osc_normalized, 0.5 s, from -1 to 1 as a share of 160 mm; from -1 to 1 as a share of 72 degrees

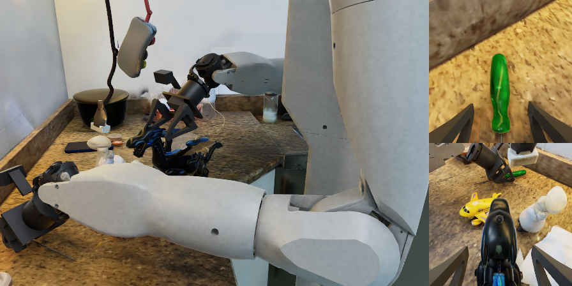R 424 85 161, 23 79 -57, 96 -29 -1, 71. L 546 375 18, 74 -1 -67, -1 -100 0, 59. Camera -66 717 429, 45 -82 -35, -88 -48 0

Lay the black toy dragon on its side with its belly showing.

[0.023, 0.106, -0.074, 0.001, 0.000, 0.000, -0.59, -0.268, 0.018, 0.475, -0.002, -0.109, 0.005, -0.34]
